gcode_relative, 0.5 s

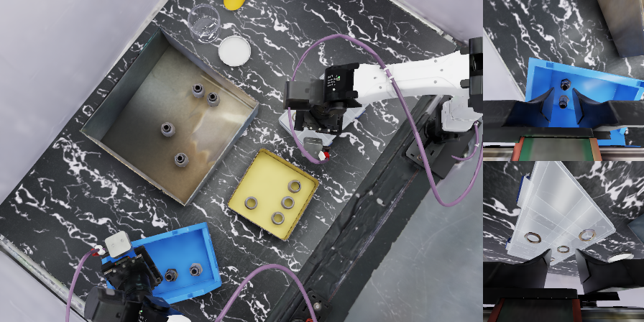R 288 -167 57, 1 -1 -100, 87 49 0, 56. L 402 395 89, 60 -21 -77, -44 -89 -10, 41. Camera 274 166 1027, 8 -11 -99, -80 -59 0

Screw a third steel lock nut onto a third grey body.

T1 G91 G1 X-1.0 Y0.2 Z-1.8 A-0.3 B0.3 C0.2 S33.5
T2 G91 G1 X-0.1 Y0.6 Z-10.7 A-0.4 B-0.3 C0.9 S40.7
